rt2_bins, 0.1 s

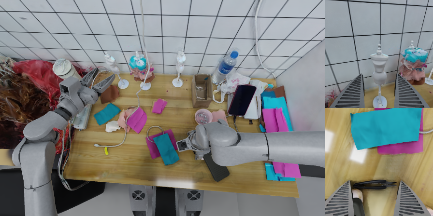R 223 -141 10, 0 -1 -100, 97 26 0, 115. L 524 268 206, 87 -35 -34, -37 -93 0, 78. Base. Camera 141 -9 788, 34 3 -94, 0 -100 -3

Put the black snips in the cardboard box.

0 128 127 129 127 128 128 31 128 128 128 128 128 128 84 128 128 128
